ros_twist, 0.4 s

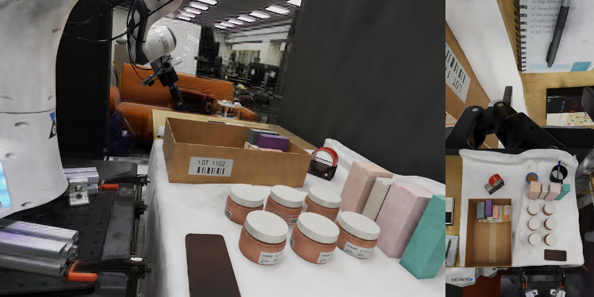R 353 663 136, 54 -6 -84, 12 99 1, 78. Camera 183 -450 347, 31 90 -31, 95 -27 19

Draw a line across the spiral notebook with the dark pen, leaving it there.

twist: {linear: {x: -0.001, y: -0.003, z: 0.005}, angular: {x: 0.00, y: -0.01, z: 0.00}}
gripper: {position: 0.089}
